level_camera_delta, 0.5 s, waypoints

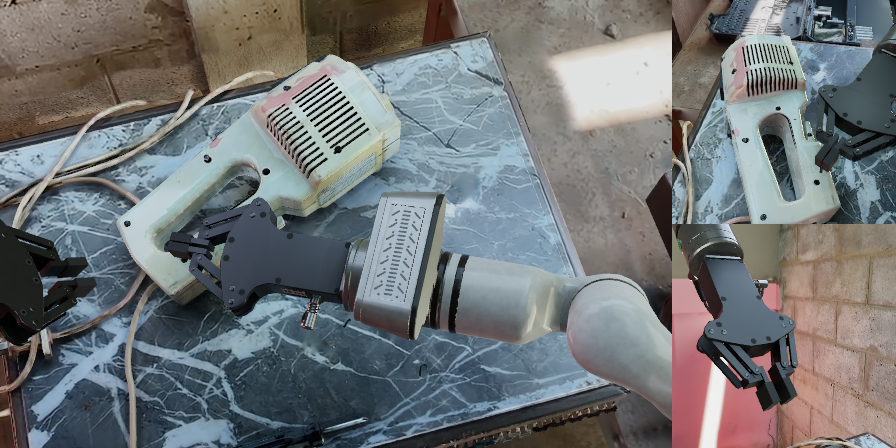R -121 691 261, -96 17 23, 23 -4 97, 3. L -193 661 225, 60 74 30, 44 0 -90, 13. Camera 790, 0 93 38, 100 0 0

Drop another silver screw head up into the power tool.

R497512500509498504497 L499500500500500500499
